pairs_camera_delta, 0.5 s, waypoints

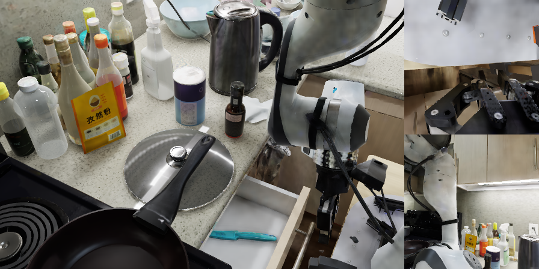R 275 226 834, -3 97 24, -47 19 -86, 27. Camera 669, 0 -74 -68

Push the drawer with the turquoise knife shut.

position x=+3 y=+17 z=+26 rotation rx=+1.1 ry=-1.9 rz=+2.4 grip=-4
